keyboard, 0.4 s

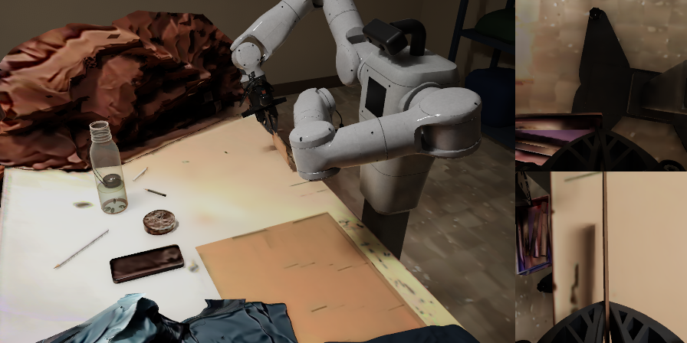R 48 687 1359, 34 90 -28, -92 25 -31, 2. L 226 787 1267, 26 95 18, 44 5 -90, 2. Camera 789, 0 52 85, 100 0 0

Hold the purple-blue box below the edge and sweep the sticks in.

R> a12 r18 w42 i4 e8 j19 x2 L> r34 s5 k1 x2
